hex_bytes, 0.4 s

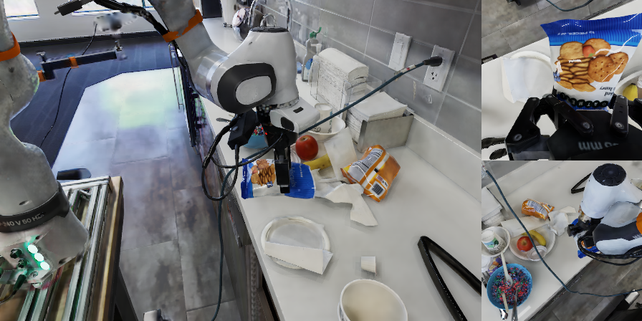R 90 466 591, 13 99 -1, 12 -1 99, 80. Camera 564, -2 56 83, 100 3 0

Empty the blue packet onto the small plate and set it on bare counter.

8057FA80080E8048028E3
